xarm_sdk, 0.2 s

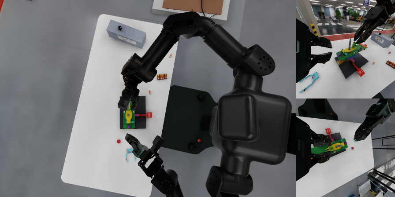R 485 24 169, 6 50 -87, 99 -13 0, 25. L 449 183 168, 66 -39 -65, -63 18 -75, 17. Camera 368 57 1193, 2 -11 -99, -98 -22 1
right.set_servo_cartesian([485.1, 24.3, 168.8, -179.8, -30.0, 82.3])
right.set_gripper_position(227)
left.set_servo_cartesian([449.1, 183.2, 168.4, -130.7, -7.1, -114.3])
left.set_gripper_position(157)

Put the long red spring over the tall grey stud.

right.set_servo_cartesian([492.1, -2.9, 195.2, -180.1, -30.2, 82.3])
right.set_gripper_position(220)
left.set_servo_cartesian([449.1, 183.3, 168.5, -130.7, -7.2, -114.3])
left.set_gripper_position(153)
